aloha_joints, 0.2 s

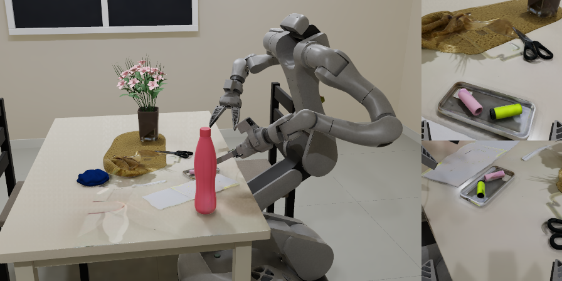R joints -153 -19 57 -146 26 -10 59, 197 -270 112, 50 58 -65, 75 -66 0, 106. L joints 115 40 -7 -156 -20 45 -28, 313 24 86, 47 -69 -55, -82 -58 3, 110. Camera 964 1689 811, -32 -88 -34, -94 34 0
[2.009, 0.695, -0.121, -2.727, -0.341, 0.779, -0.486, 0.92, -2.678, -0.333, 0.989, -2.547, 0.454, -0.173, 1.023, 0.88]

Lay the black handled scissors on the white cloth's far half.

[1.768, 0.665, 0.216, -2.782, -0.287, 1.008, -0.283, 0.91, -2.695, -0.327, 0.996, -2.534, 0.470, -0.150, 1.022, 1.00]
